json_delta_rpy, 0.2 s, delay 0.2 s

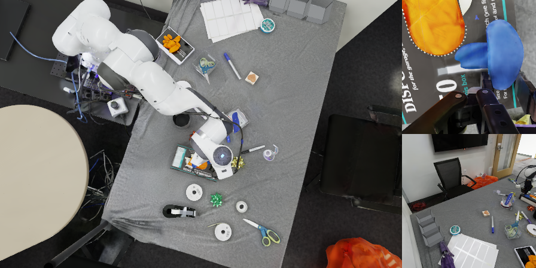R 661 -319 69, 0 0 -100, 20 98 0, 28. Camera 601 -371 1312, -4 12 -99, 96 30 0

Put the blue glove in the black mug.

{"arm": {"position": {"x": 0.4, "y": -0.1, "z": 0.1}, "rotation": {"roll": 0.1, "pitch": 0.1, "yaw": -0.1}, "grip": 0.00}}
